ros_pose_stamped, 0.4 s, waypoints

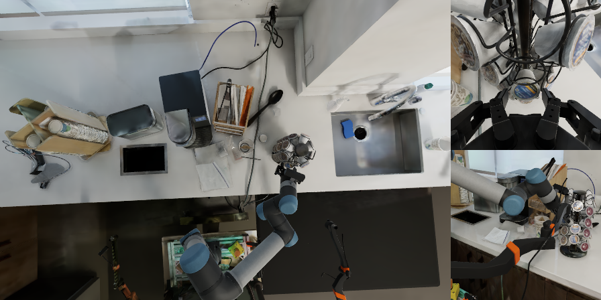R 505 -464 212, 54 -26 -80, -44 -90 -1, 57. Camera 547 -138 1470, 6 0 -100, -7 -100 0
pose: {position: {x: 0.5054, y: -0.4641, z: 0.2122}, orientation: {x: 0.924, y: -0.215, z: 0.308, w: 0.067}}
gripper: {position: 0.0570}

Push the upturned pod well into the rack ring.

pose: {position: {x: 0.4893, y: -0.4559, z: 0.2087}, orientation: {x: 0.924, y: -0.215, z: 0.308, w: 0.067}}
gripper: {position: 0.0561}
